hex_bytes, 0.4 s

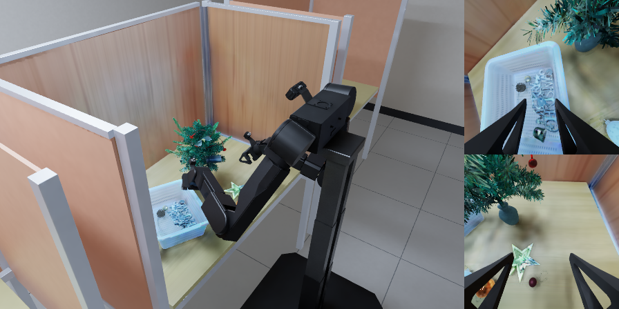R 71 1011 1469, -61 66 44, 56 -3 83, 91. L -205 1033 1243, -44 79 42, 88 31 35, 46. Camera 1197, 0 56 83, 100 0 0

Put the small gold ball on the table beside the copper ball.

50E5A39DF8525417DF1F47A25F8BF780B67089E8B3
